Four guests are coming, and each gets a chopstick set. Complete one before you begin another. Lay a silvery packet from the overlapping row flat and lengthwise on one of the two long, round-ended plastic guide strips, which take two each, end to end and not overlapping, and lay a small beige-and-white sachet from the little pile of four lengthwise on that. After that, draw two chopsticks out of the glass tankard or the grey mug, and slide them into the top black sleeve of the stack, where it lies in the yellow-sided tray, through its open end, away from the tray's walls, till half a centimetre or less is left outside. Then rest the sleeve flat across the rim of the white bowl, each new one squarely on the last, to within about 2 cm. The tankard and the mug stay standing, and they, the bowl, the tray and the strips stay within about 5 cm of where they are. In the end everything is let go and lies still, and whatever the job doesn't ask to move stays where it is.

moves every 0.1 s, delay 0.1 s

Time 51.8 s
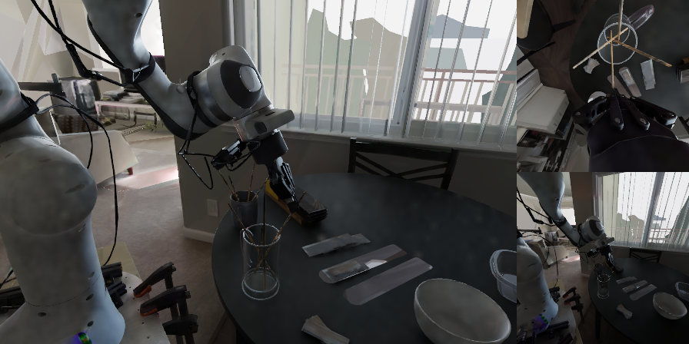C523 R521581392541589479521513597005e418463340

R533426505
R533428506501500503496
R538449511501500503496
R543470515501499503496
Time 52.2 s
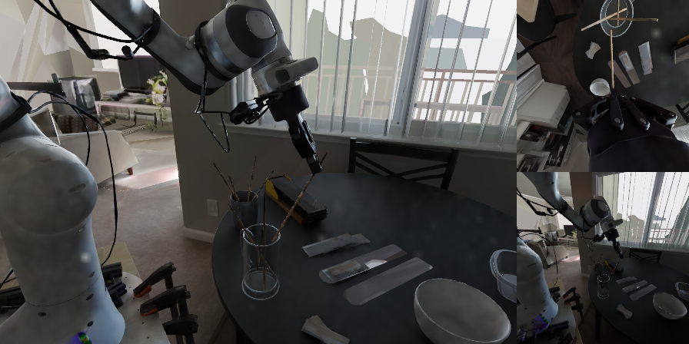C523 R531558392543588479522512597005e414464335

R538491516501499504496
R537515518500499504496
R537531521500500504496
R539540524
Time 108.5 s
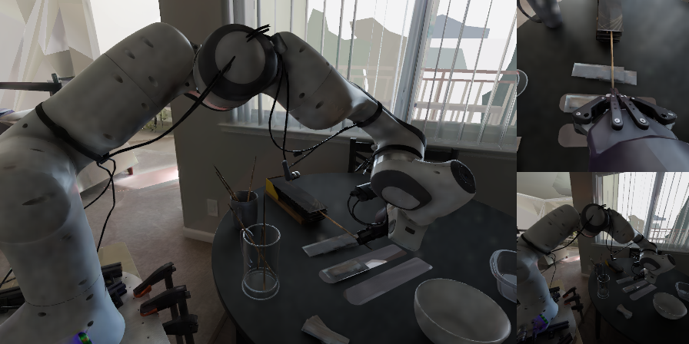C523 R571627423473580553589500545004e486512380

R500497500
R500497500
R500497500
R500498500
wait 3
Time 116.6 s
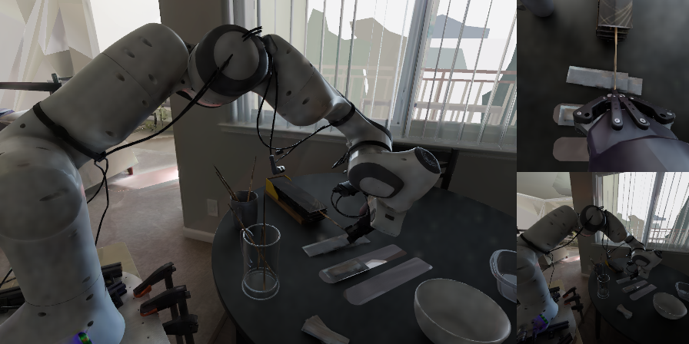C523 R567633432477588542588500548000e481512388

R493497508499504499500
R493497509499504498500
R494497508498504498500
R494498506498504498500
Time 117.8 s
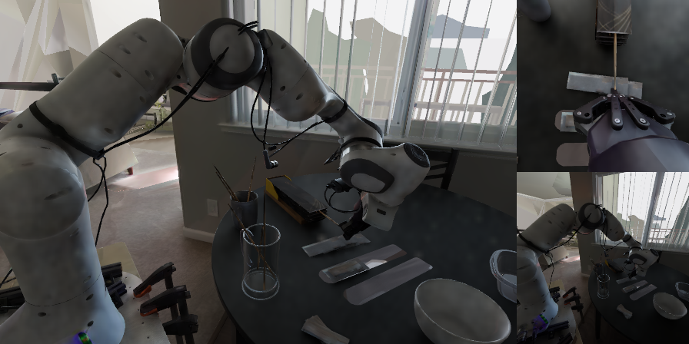C523 R565632435479589541589500545000e479510390

hold
R501502500
R502502500
R502501500
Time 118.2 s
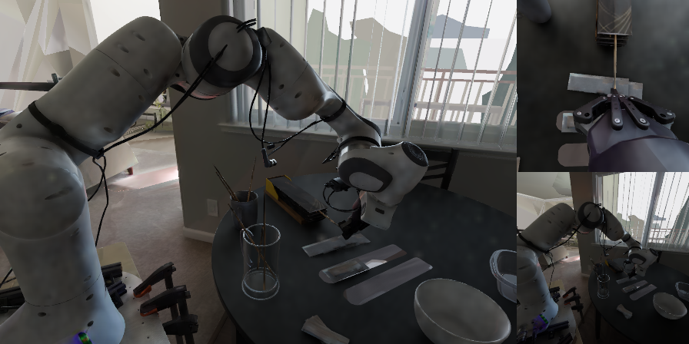C523 R565632435480589541589500545000e478509390

R502501500
R502501500
R502501500
R502501500
R502501500
R502501500
R502501500
R502501501
R501501501
R501501502
R501501502
R501501501
R502501501
hold
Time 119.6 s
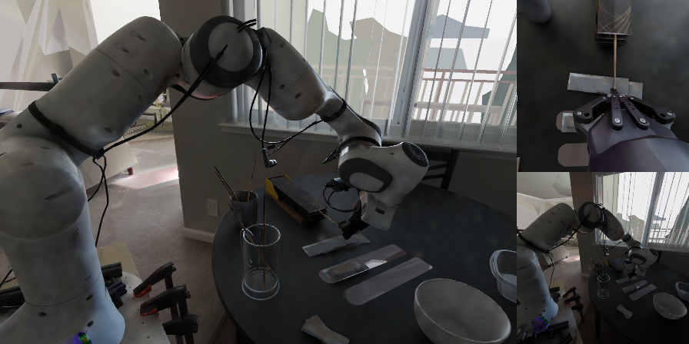C523 R565632435480589541589500545000e479509390

hold
hold
hold
hold
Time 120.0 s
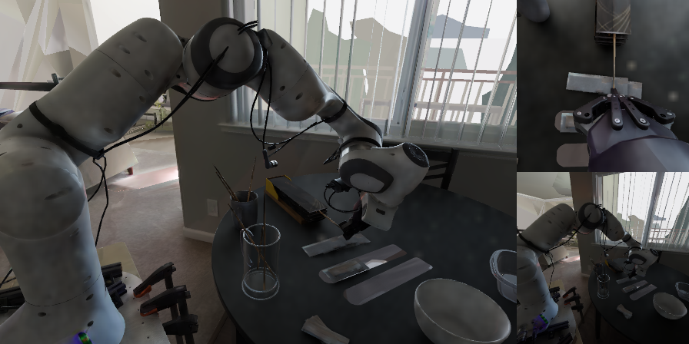C523 R565632435480589541589500545000e479510390

hold
R499499501
R499499502499500500500
R497498506497500498500
R495498509494500497500
R493498512491501496500
R491497513489501496500
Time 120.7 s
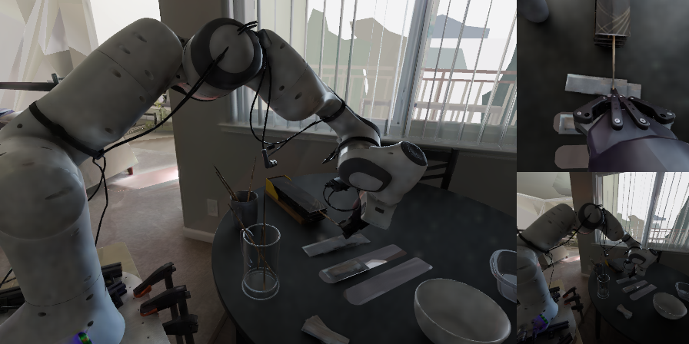C523 R565632437481589541589499545000e478510391

R490497510488501496500
R490497506487501496500
R490497503487502496500
R490497502487502495500
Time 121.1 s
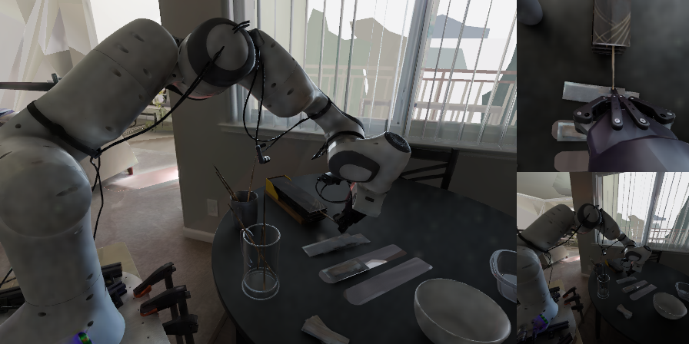C523 R563632444484593534589499546000e475510395

R490497502488502495500
R490497501488502496500
R491496498490502496500
R493496497490502497500
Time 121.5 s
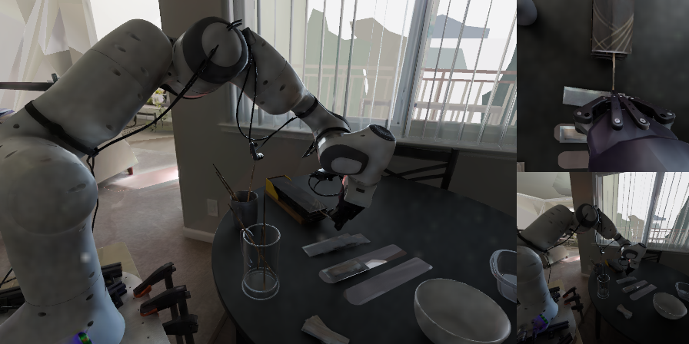C523 R561632447487595527589499546000e471509399

R493496497491502496500
R494496496491502497500
R494496497492502497500
R494496496492502497500
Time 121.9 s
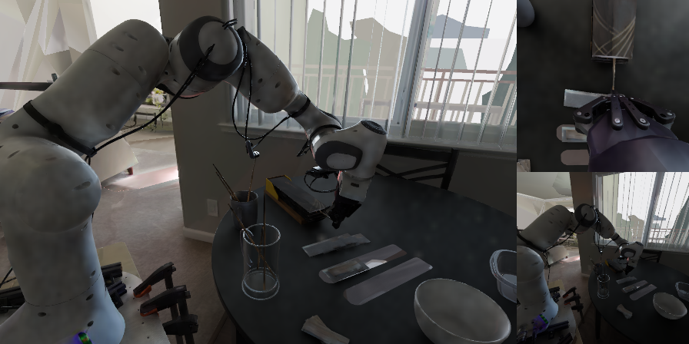C523 R560632449489597522589499546000e469509402

R496497495493502497500
R497497493494502497500
R497498492495502498500
R498498490495502498500
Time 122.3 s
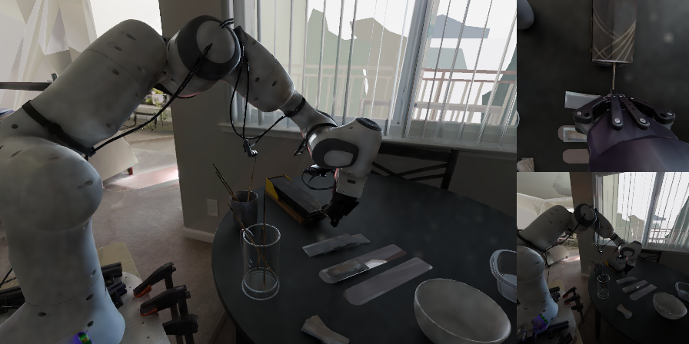C523 R559632450490597520589500546000e468509403

R498498490495502498500
R498498491495501498500
R497497494496501498500
R496497497
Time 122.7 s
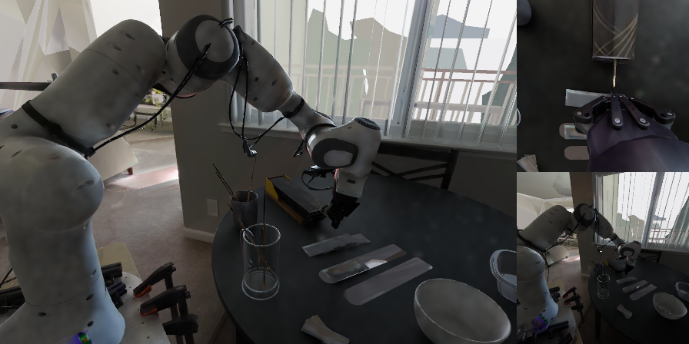C523 R560632448492598517589500545000e467509403

R496496498
R497496499
R499496499
R500497499
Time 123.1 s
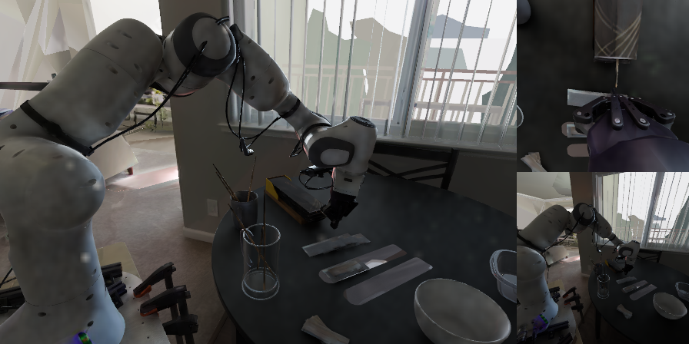C523 R559632448493599515590500545000e466508404

hold
hold
hold
hold
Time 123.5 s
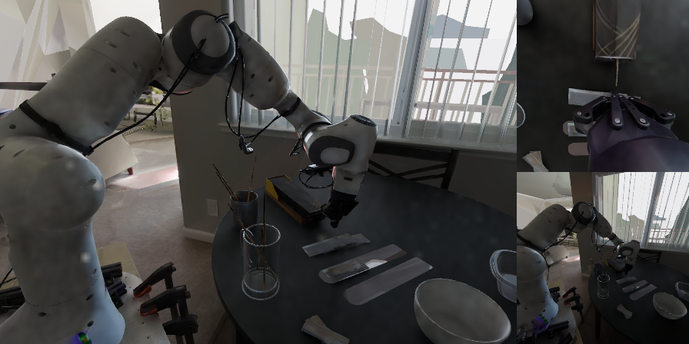C523 R559631448493599516590500544000e465507404

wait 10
R500500502
R498500503498500499500
R496500507495500498500
R495499511493500497500
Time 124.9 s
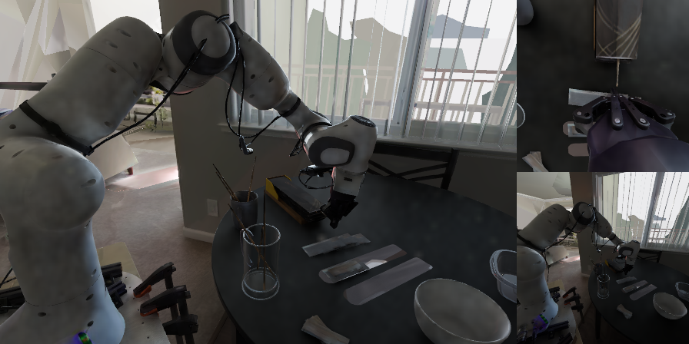C523 R558631448492599515589500545000e465507404

R493499516491501496500
R493499518489502494500
R494500517488502494500
R495501517488502493500
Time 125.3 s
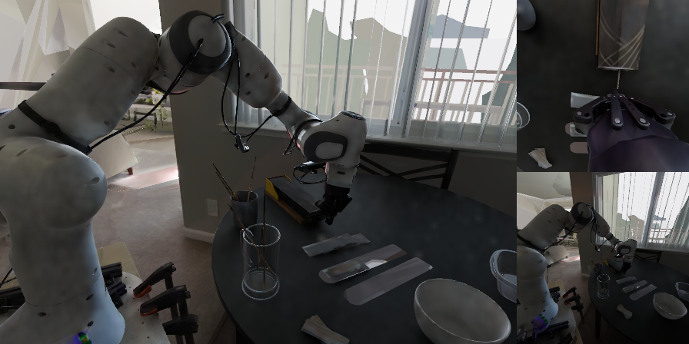C523 R555630452494599509589501546000e462508406

R497502515491502494500
R499503513494502496500
R501503510496502497500
R504502505497502497500
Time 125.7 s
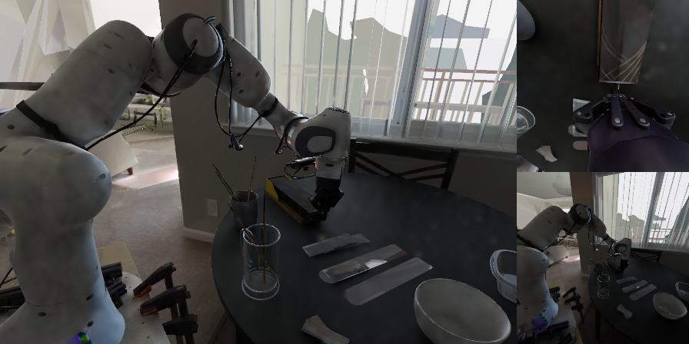C523 R552630457498600502588501547000e458509410

R503501504497502497500
R502501506497502498500
R501501507497502498500
R500501508497502498500
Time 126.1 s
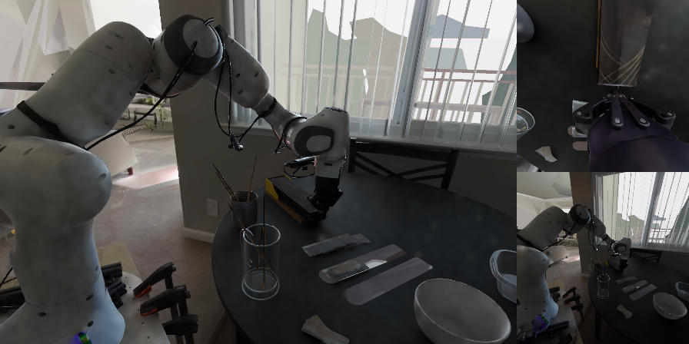C523 R552630459499600502588500547000e458509411

R499502507497502498500
R500502505497503498500
R501502503498503498500
R502501501498502498500
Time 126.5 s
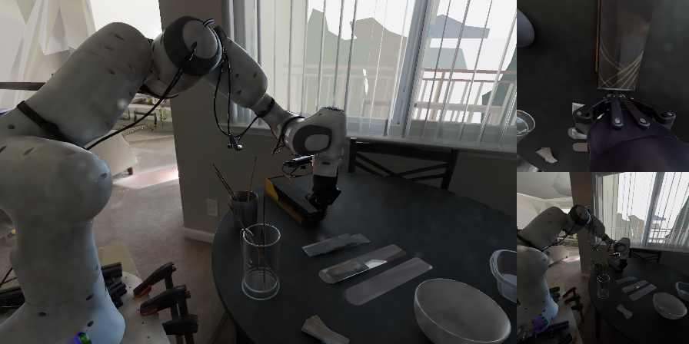C523 R551631460499600502588500547000e457510411

R503501500498502498500
R503501500498502498500
R503501500498502498500
R502501501
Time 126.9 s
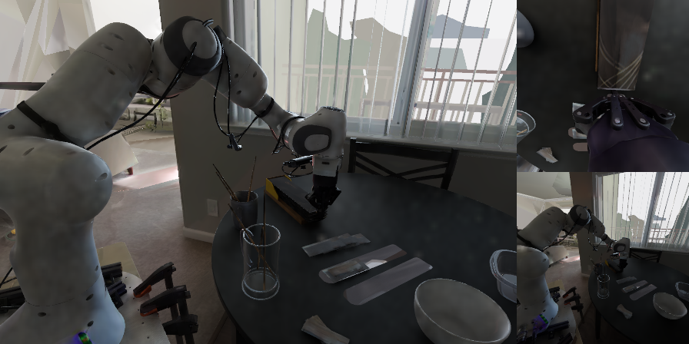C523 R551630460499600501589500546000e457510411

R501502502
R501502502
hold
hold
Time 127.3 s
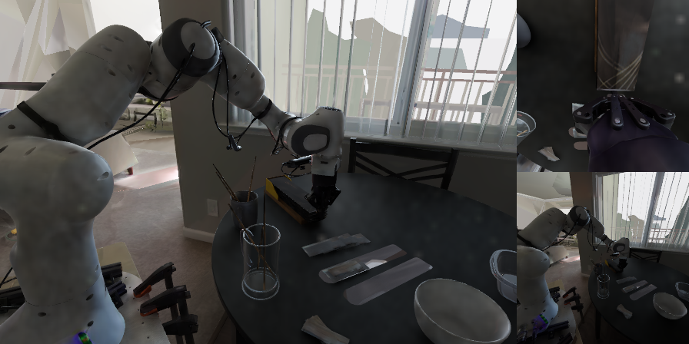C523 R551631461501600499589499545000e456511413

hold
hold
hold
hold
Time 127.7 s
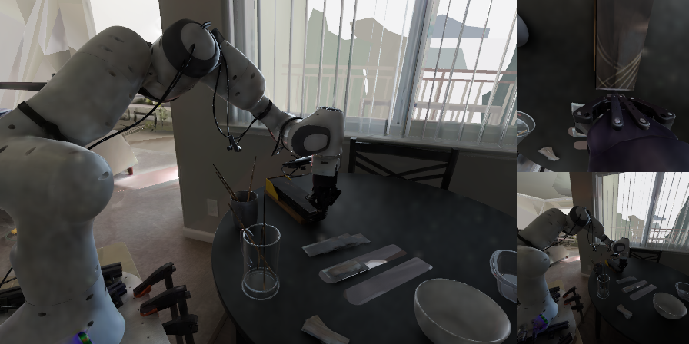C523 R552631460501600499589499545000e456511413

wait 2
R500496498501500501540
R502493495501500501540
R503487494500500501540
R502481494500500501540
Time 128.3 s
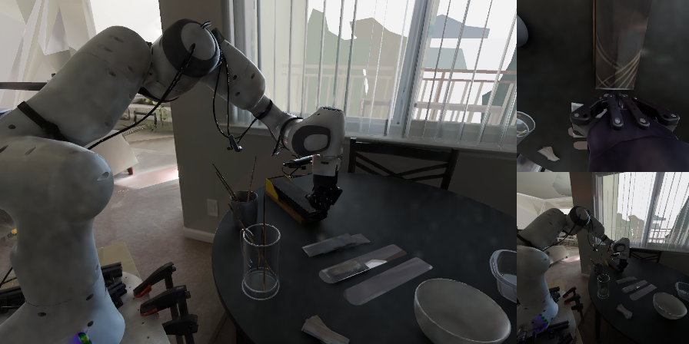C523 R553631460502600499589499545017e456511413

R498477499501499502540
R493474503500499502540
R488477510500499502540
R485481514499499502540
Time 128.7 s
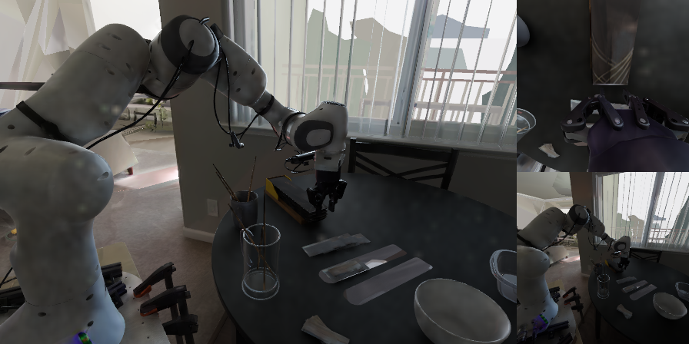C523 R554626461502600501590498544053e456510412

R483489516498499502532
R483497517498499501523
R487499510497499501514
R490506506497500501505
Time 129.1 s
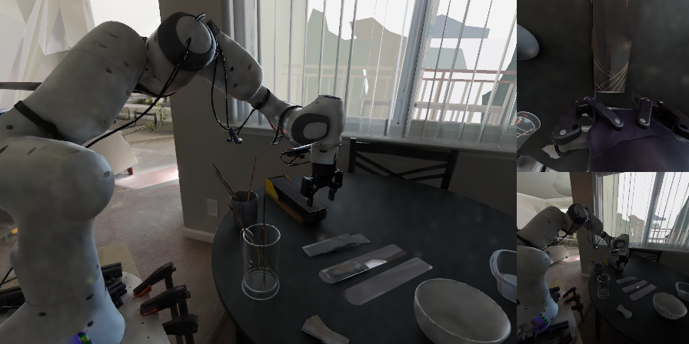C523 R551623467501600502589498545087e455509412

R493510503
R495511501
R497512500
R498511500
